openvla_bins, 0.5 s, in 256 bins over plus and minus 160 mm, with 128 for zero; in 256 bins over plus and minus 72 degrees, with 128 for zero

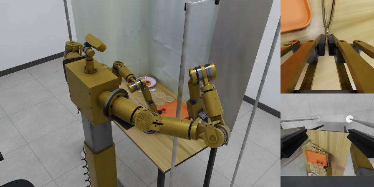R 305 181 1414, 22 69 69, -78 55 -31, 91. L 142 250 1863, 35 86 37, 28 28 -92, 6. Camera 1284, 0 -83 -56

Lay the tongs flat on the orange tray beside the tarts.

128 128 128 128 128 128 255 128 108 115 128 128 128 0
